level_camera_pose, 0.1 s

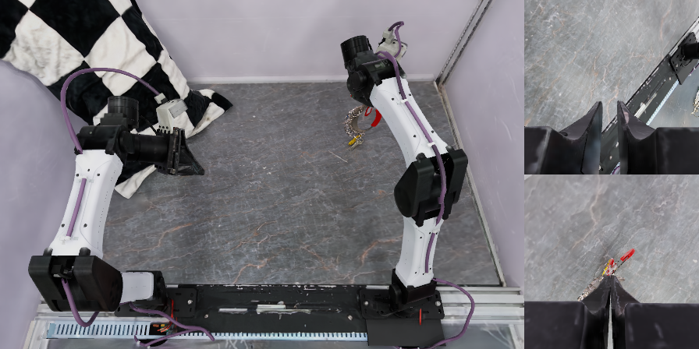R 270 741 647, 47 66 58, 79 -2 -61, 1. L -168 707 417, 77 58 28, 63 -58 -52, 13. Camera 963, -3 87 49, 100 3 0
R567685412547566558579498439001 L458677354577558528563442448013

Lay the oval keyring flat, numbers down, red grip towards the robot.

R568684411547566558579498438000 L458677354577558528563442448012
